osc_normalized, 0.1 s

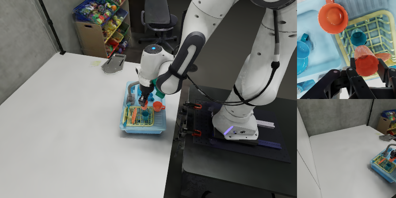R 449 -10 209, 12 0 -99, 14 99 1, 40. Camera 300 543 908, 14 -63 -76, -98 -22 0

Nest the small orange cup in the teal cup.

[-0.004, 0.001, -0.033, -0.001, 0.007, -0.005, 0.98]
